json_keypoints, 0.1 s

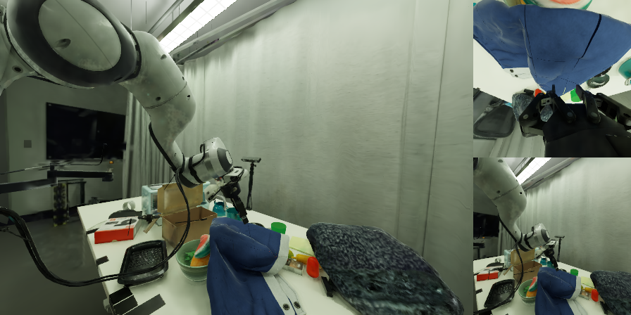R 692 42 181, 36 -21 -91, 54 84 2, 56. Camera 184 -391 456, 72 69 -4, 69 -72 3
{"arm": {"points": [648.8, 66.6, 289.7, 671.9, 9.5, 179.9, 712.5, 73.5, 181.4]}}

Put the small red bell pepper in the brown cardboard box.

{"arm": {"points": [706.0, 0.3, 268.8, 713.1, -62.0, 159.7, 770.6, -12.9, 161.6]}}
